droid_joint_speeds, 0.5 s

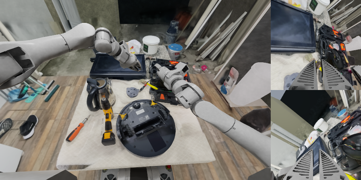R joints -50 -49 -33 -129 89 16 -41, 615 -126 221, 93 19 -30, -11 -65 -75, 18. L joints -21 42 78 -87 -135 35 37, 651 -8 176, 40 -49 -77, -11 -86 49, 18. Base. Head 0 50. Camera 46 25 650, 65 -1 -76, -1 -100 1

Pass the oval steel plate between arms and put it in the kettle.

[-0.06, 0.68, -0.41, 0.17, -0.84, 0.20, -0.29, 0.84, 0.09, 0.06, -0.16, -0.12, -0.42, -0.36, 0.44, 0.91, 0.000, 0.000, 0.000, 0.00, 0.00]
